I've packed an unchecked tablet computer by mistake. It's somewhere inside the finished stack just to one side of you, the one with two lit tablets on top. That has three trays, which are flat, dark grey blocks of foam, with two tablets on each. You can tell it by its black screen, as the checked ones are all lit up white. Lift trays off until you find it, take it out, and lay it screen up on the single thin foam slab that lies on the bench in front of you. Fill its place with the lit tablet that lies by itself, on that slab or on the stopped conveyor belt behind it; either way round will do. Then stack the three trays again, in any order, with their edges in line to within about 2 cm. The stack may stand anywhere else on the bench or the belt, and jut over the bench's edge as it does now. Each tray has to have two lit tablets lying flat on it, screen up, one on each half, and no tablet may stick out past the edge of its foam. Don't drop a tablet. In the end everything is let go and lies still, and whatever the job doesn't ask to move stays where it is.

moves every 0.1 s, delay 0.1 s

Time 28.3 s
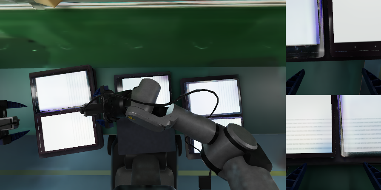C587 R448666246430571491487500599099e554605221 L374666236527596503513500401099e374559183

R500529500 L503526502
R495514498 L504514502
R492504498 L509504502
R489497497 L511500503501500499500
R489494497500499502500e496493508 L511500502500501498500
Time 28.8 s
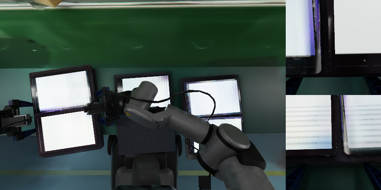C587 R446673246431572491487500599099e551605221 L377672237527596504513500401099e375567184

R487491496500499503500e498493509 L514499503500500496500
R483488495500499504500 L519499504501500495500
R483482495500499505500 L518495504501500495500
R482477495500500506500 L517491504501500495500
R483474495500500505500 L517488504501500496500
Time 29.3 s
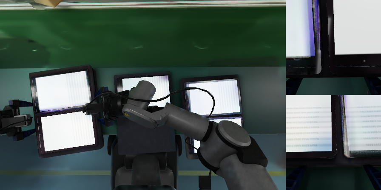C587 R446672246431572490487500599099e551603223 L377671237527596504513500401099e375566183

R484474497500499505500e502491511 L517488505501500496500
R484476497501499505500e502490512 L517489506501500495500e500499498
R484478497501499505500 L517490506501500495500e500500498
R484481496501499506500 L517494505501500495500
R484483496500499506500 L517496504501500496500
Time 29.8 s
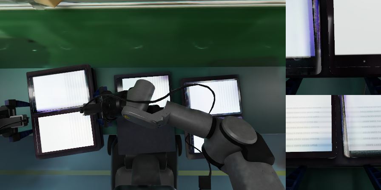C587 R446669246431572491486500599099e552600226 L377668237527596504513500401099e375564182

R484484496500500506500 L517496504501500496500
R484484496500500505500 L516497505501500495500
R483484496500500505500 L516497505501500495500
R483484497500500506500 L516497505501500495500
R484484497500499506500 L516497505501500496500
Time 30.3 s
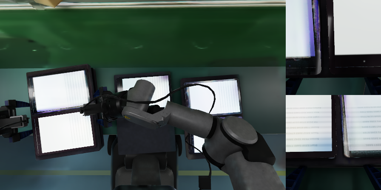C587 R446669246431572491486500599099e553600226 L377668237527596504513500401099e375564182

R484484496500499506500 L516497505501500496500
R484484497500500505500 L516497505501500496500
R489480496500500505500 L521492505501500495500
R494476495500500505500 L527488504501500495500
R507478495500500503500 L539489504501500494500
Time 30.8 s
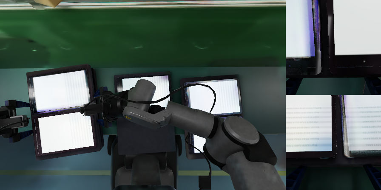C587 R447667246431572490486500599099e555600226 L378667237527596504513500401099e374563182

R517480495500500502500 L549491503501501493500
R528484494501500502500 L560493503501501492500
R534484493501500502500 L566495502501501492500
R539486493501500501500 L571495501502501491500
R540486493501500501500 L571495501502501491500
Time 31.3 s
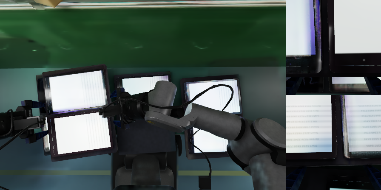C587 R470666244437577492487500599099e574597224 L401665236533594504513500401099e374560181

R540487493500500501500 L572494501502501491500e502516498
R541488493500500501500 L573494502502502491500e503522498
R542489494501501500500e538490480 L574492503502502490500
R542489494501501500500e535489477 L574492502503502490500
R541489494500500501500 L573492501503501491500
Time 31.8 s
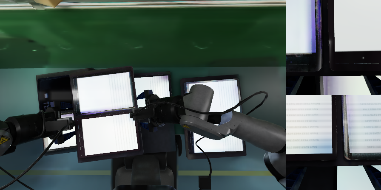C587 R499666242443582494489499599099e594590216 L430666235541591504511499401099e376569182

R541490494500501500500 L574491501502501490500
R541491495501501500500 L574489502502502490500
R540491495501501501500 L573489501502502490500
R541492495501501500500e524480476 L574489501503502490500e522545506
R541493495500501500500e521481475 L574489500503502490500e526547506
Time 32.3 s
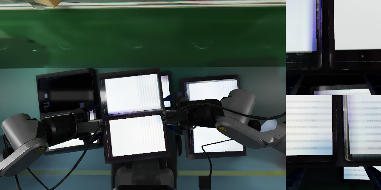C587 R525666240449586495490500599099e609580206 L456666233547588504510499400099e381583186

R541494495500501500500 L574488500502502489500
R542495495500502499500 L574487500502502489500
R542495496500502499500 L574486500502502489500
R542496496500501499500 L574486499502502489500
R542496496501502499500 L574486500503501490500e543535509
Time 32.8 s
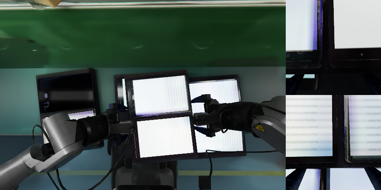C587 R557666238457590496491500600099e618566195 L488666232555583504508499400099e398604190

R541497495500502500500 L573486499502501490500e546532507
R541498495499502499500e505487484 L573486499501502489500
R542498496500502499500e504490486 L573485499502502489500
R541498495500502500500 L572485498502501490500
R541499494499502499500 L572485497501501490500
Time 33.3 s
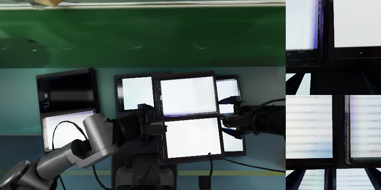C587 R586666236464593498492499600099e621557188 L517667231561579504506500400099e418616194

R540499495499502499500 L571484498501501489500
R539499497500502499500 L570484499502501489500
R532501497 L563484499501501490500
R524502497499502501500 L555486498501501491500
R510508499 L541492499501501492500
